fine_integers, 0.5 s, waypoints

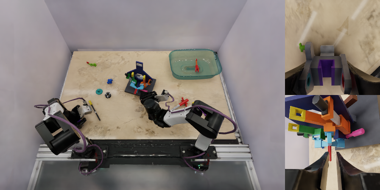R 323 5 113, 96 12 -24, -15 -50 -86, 17. L 171 397 17, 20 -33 -92, -85 -52 0, 60. Camera -155 12 954, 48 0 -87, 0 -100 0
32350,537,11267,-18104,9364,-13219,1656,17122,39672,1731,25307,-14198,5156,5998

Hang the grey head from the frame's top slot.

32354,544,11280,-18076,9382,-13209,1661,17126,39649,4018,25314,-14206,5164,1846
